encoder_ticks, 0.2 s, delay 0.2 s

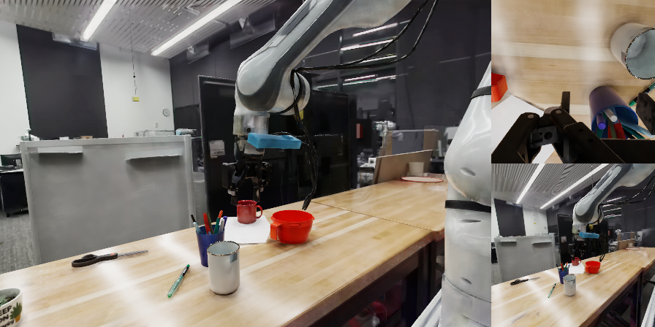R joints 7 -19 10 -147 8 134 12, 425 136 187, 7 6 -100, 2 100 6, 68. Camera -39 506 337, 78 -62 -9, -63 -78 -3
2129,1832,2157,380,2135,3578,2185,68

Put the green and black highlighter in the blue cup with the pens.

2105,1900,2305,427,1994,3625,2563,53
